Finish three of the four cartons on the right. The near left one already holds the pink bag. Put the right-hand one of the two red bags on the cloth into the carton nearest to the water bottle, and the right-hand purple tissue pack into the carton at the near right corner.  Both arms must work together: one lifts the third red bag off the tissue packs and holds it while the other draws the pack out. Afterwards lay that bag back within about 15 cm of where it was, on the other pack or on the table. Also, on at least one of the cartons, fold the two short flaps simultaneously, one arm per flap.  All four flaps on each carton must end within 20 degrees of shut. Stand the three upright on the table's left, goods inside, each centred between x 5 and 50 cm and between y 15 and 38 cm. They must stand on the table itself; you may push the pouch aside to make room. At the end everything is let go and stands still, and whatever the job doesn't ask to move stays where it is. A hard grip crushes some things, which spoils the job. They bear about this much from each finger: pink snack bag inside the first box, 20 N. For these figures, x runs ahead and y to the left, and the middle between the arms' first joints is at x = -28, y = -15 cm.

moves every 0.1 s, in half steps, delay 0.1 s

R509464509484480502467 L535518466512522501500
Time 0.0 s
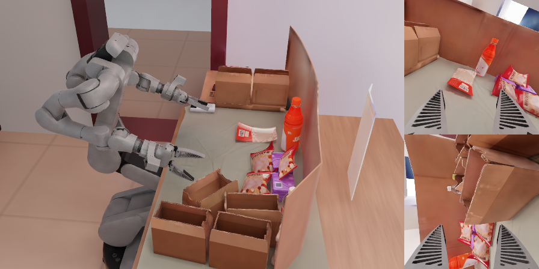C534 R494763579593534490466594503118e342727627 L504767708592539492506468406119e344724710

R518428518468460501467 L570536433522546502500
R555410549465448491485e514594314 L594526412524558500500e639638647
R581418570469446487500e560602297 L602510412524558498500e674616652
R603436564466448485500 L599498408524560496500
R614446553464452483500 L598494410524558496500
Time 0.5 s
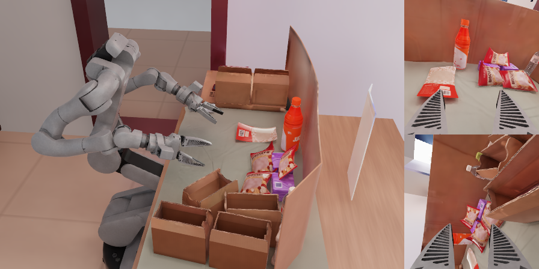C534 R505749587594532515474592470084e349743594 L521775690581545463467484407119e371746735

R624464530463458488500 L594492410525558493500
R628478513461464490500 L589490409525558493500
R628492495457470494500 L584492413527556491500
R627500479454474499500 L584490413527554489500
R620508458448478507500 L582490415531552487500
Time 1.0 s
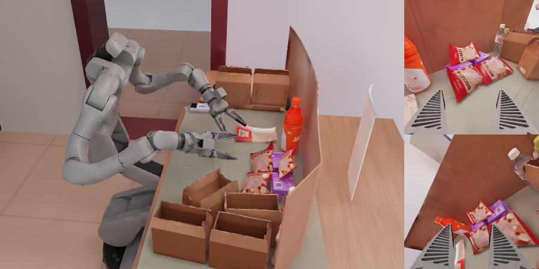C534 R535747591587536535494577436084e387750555 L539777664555553436423502436119e421745758

R615510444443484512500 L582486417533548485500
R583496448453490511500 L568480437527536485500
R554476454465494508500 L558474454519526486500
R539484466469496509500 L540484454517524490500
R537484468471496509500 L535488450517522492500
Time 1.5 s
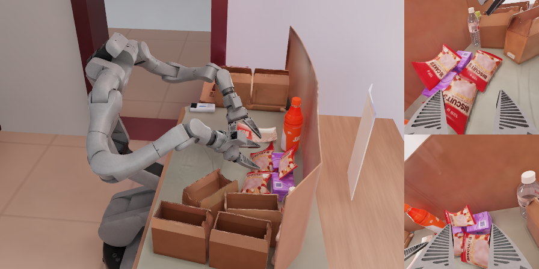C534 R554753582576559527496546411084e418732536 L551780644534566433406519471119e459729755

R529472473473494509500 L529488447517522492500
R522466478473494511500e569438489 L523492445517524492500
R518462480473494509500e568438493 L521494444518524494500
R522452474473496507500 L521494444518524494500
R509454489479494506500 L515492448514520495500
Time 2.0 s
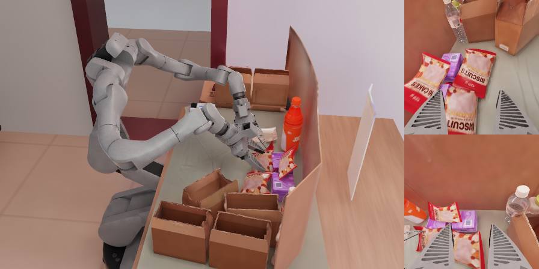C534 R558752575567573514496522403084e435718534 L554782631522576439403525496119e477719743

R499450506482490506500e533428487 L508494455510518495500
R492454503482492506500e518408476 L502502460510518497500
R501432490484494500500 L500506462512516499500e536456456
R503430494484494500500 L500504462512516497500e535450452
R496442498482492504500e515404490 L506494461510516495500
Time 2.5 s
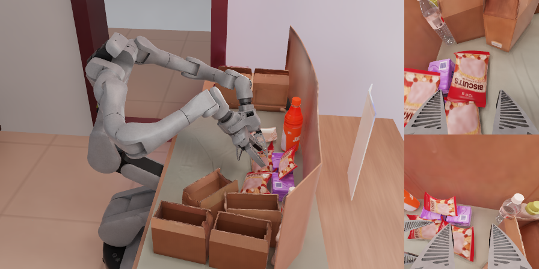C534 R555748576558581506502506400084e443703532 L554785621514582445405526515119e486711731

R510436497489496495500 L505492473504510498500
R518444498499500490500 L503494490
R504486502
R502496500
R500496502
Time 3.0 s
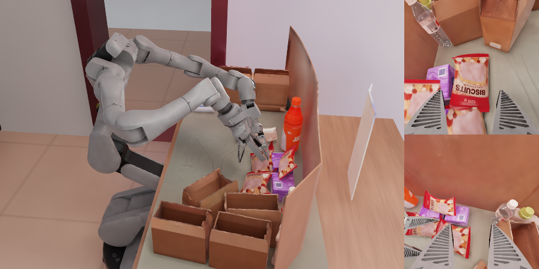C534 R555741575558581503504500400084e444692531 L555784617512584446406527521119e490706726

hold
hold
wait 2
L504536478
L510572455502500500500
L503570453
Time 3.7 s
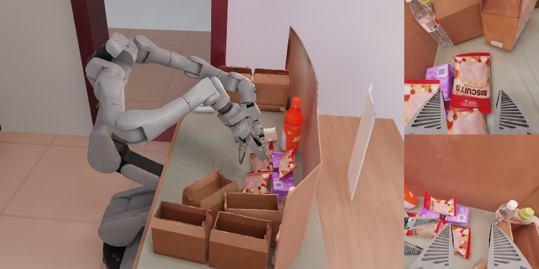C534 R555740575559581503504500400084e444692531 L556789615512584447406527521119e490707723

Re496480496 L500548462
Re494476497 L503540470
R510478495 L503542472
L503542472
R500506498 L503542472
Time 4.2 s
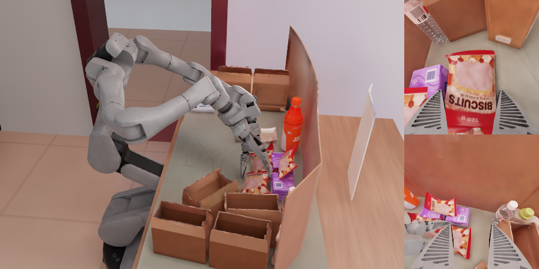C534 R555739576559581503504500400084e444689530 L557802607512584447406527521119e491710712

R498508498 L500526482500500500495
R498504500e496484498 L497508492500500500495
Re498484498 L500502498500500500490
R506488499 L500502500500500500490
L500502500500500500490
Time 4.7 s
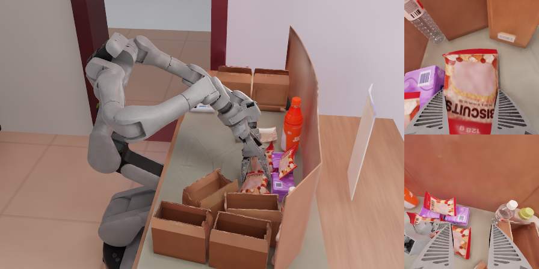C534 R555740575559581503504500400084e443688530 L557806604512584447406527521109e490711707

R498504500 L500502500500500500490
R498504500 L500502500500500500495
L500502500500500500495
L494462501500500500495
L486424501500500500505
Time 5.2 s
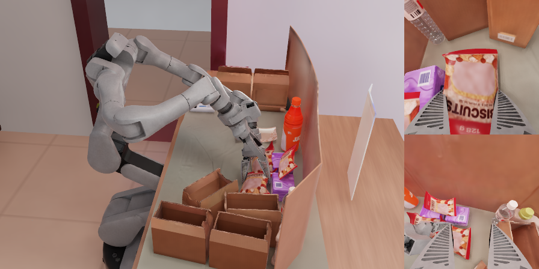C534 R555740575559581503504500400084e443688530 L557805604512584448406527522106e490711708

L488402501496498502500
L488400501494494505500
Re496482498 L492418499481486514500
Re496478498 L494438497470478523500
R508478499 L496474502469472529500e486528542
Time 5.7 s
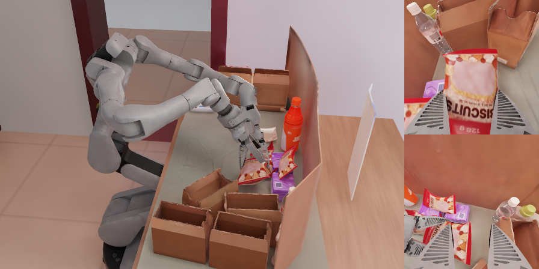C534 R555741575558581503505500400084e442687530 L554783603510580440403522513107e491708716

L494488499469472531500e481538536
R498506500 L502490502469472529500
R498508500 L496492498467474529500
R498504500e496480498 L492496499467474531500
Re496476498 L494496497467474531500
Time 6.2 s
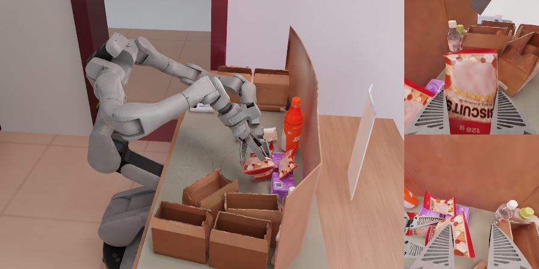C534 R555741575558582503504500400084e442685530 L555777602509561421401497486106e485719725

R508482501 L492496497467474531500
L489494493467474531500
R498506500 L489494493467474529500
R498506500 L489492491465474530500
R498504498 L487492491465476532500
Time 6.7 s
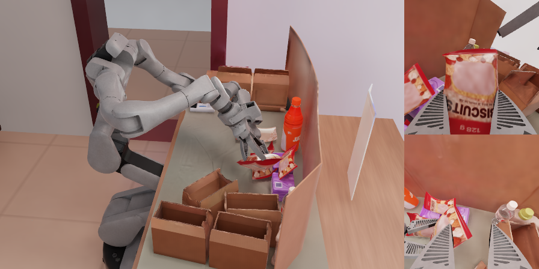C534 R555740575559581503504500400084e441683529 L556773601518539410412465468106e473735728

Re496478498 L487492491465476532500
Re496476498 L491490491465474532500
R508478501 L489490491465474532500
L489488489465476530500
R496508500 L489488489465476530500
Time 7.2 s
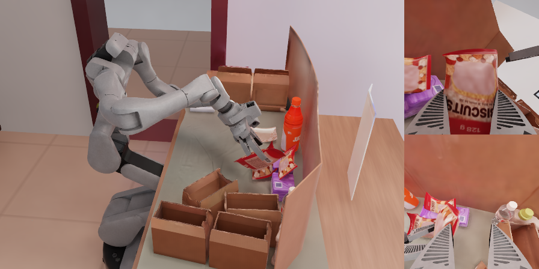C534 R556739575559581503504500400084e441680529 L556769600533517407434434464106e456751723

R489500527498494502500 L493484493463474530500
R481492554498488502500 L495482492463474530500
R477486571500484500500 L495482492463474530500
R475486571500484500500e505472506 L497480494463472528500
R478484562502488502500e507468505 L498482496468476525500
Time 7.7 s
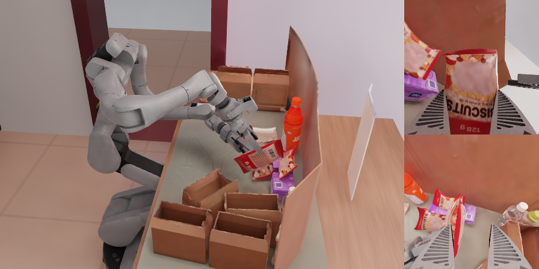C534 R552739585558581507513499401084e442678530 L556765599553500415461411475106e437762711

R485478554502490500500 L498484498472480523500
R488488539500492500500 L500486502479484516500
R489496529500494500500 L500490502485488512500e478504498
R493498515 L502492504490494505500e495502513
R496500504 L503502510
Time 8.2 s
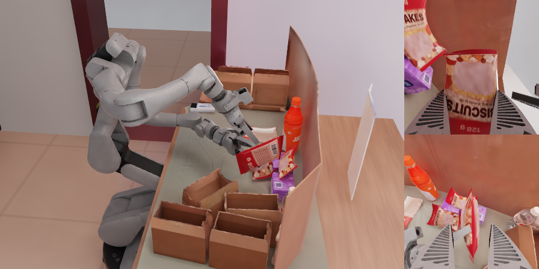C534 R549735596558581511520499402084e444674531 L556762598565495424478403488106e425764702

L503500506
L502498504
L502498504
R498502500 L502496504
L502498504
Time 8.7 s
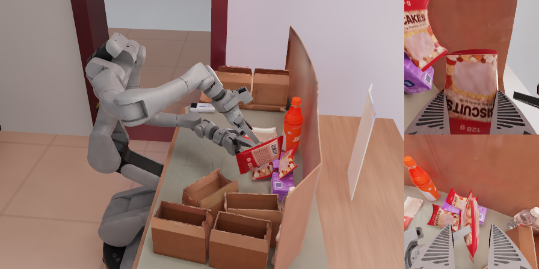C534 R549735596558581511520499402084e444674531 L556762598565494424478403488106e425765702

hold
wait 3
R524540504
R549578507502500500500
R545584506
R533566505 Le511500525
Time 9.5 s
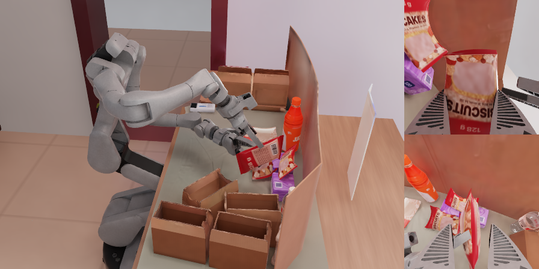C534 R555743597558580512520500402084e447676533 L556762598565494424478403489106e425765703

R531556505 Le513500531
R531554505 L502508504
R531554507 L500500498
R531554507 L498500496
R516536502500500502495
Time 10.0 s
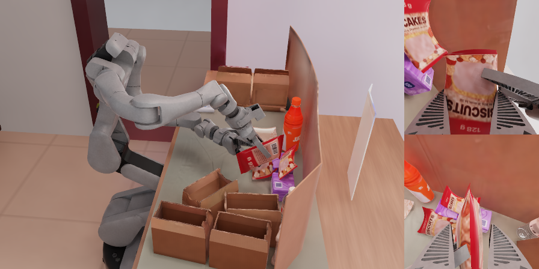C534 R564756599558581512520501402084e453681536 L556762599565494424478403489105e426765706

R504516500500500502495 Le508500517
R500506496498500500490 Le508500515
R498506498498500500490 L502502504
R498506498500500500490
R498506498500500500490
